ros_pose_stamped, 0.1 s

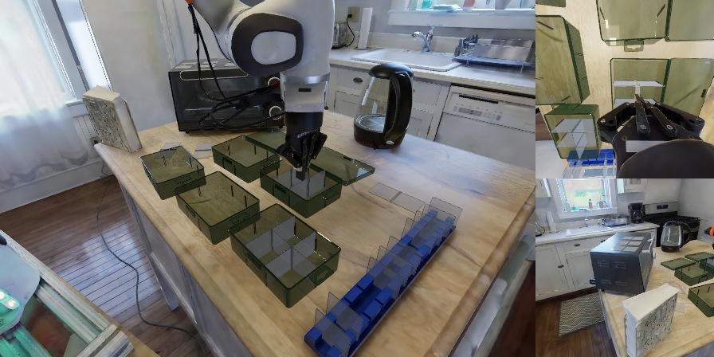R 491 -341 55, 1 0 -100, 94 -33 1, 2. Camera 9 -560 384, 71 45 -54, 52 -85 -4
pose: {position: {x: 0.4907, y: -0.3414, z: 0.0552}, orientation: {x: 0.815, y: 0.580, z: 0.004, w: 0.001}}
gripper: {position: 0.0018}

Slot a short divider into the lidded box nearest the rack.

pose: {position: {x: 0.4913, y: -0.3420, z: 0.0476}, orientation: {x: 0.815, y: 0.580, z: 0.004, w: 0.003}}
gripper: {position: 0.0000}
